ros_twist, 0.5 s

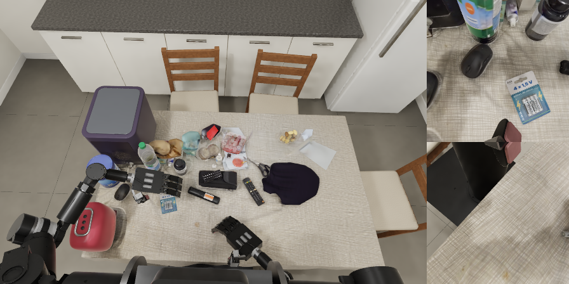R 166 -98 70, -26 88 -39, 72 -9 -69, 113, tips -36 86 166, 54 205 223, 50 232 198, 53 252 166. L 425 301 132, -70 -25 -67, -66 59 47, 115, tips -32 -93 163, 50 -213 208, 42 -241 185, 42 -259 153. Camera 79 -17 1371, 47 1 -88, 3 -100 0

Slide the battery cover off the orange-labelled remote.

right_twist: {linear: {x: 0.016, y: 0.007, z: 0.040}, angular: {x: 0.00, y: -0.01, z: 0.12}}
right_gripper: {position: 0.113}
right_thumb: {thumb_x: 0.000, thumb_y: 0.000, thumb_z: 0.000}
right_index: {index_x: 0.000, index_y: 0.000, index_z: 0.000}
right_middle: {middle_x: 0.000, middle_y: 0.000, middle_z: 0.000}
right_ring: {ring_x: 0.000, ring_y: 0.000, ring_z: 0.000}
left_twist: {linear: {x: -0.001, y: -0.002, z: 0.001}, angular: {x: -0.02, y: 0.00, z: 0.02}}
left_gripper: {position: 0.114}
left_thumb: {thumb_x: 0.000, thumb_y: 0.000, thumb_z: 0.000}
left_index: {index_x: 0.000, index_y: 0.000, index_z: 0.000}
left_middle: {middle_x: 0.000, middle_y: 0.000, middle_z: 0.000}
left_ring: {ring_x: 0.000, ring_y: 0.000, ring_z: 0.000}
